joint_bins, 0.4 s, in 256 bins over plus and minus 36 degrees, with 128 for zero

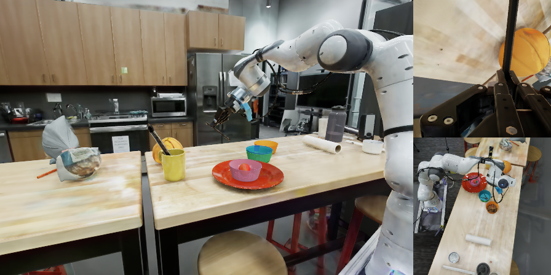R joints -4 20 -6 -92 53 114 -56, 715 51 152, 27 68 -69, -49 71 51, 9. Camera -40 654 330, 78 -58 -24, -60 -80 -1

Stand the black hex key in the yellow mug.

171 119 113 112 189 122 55 1
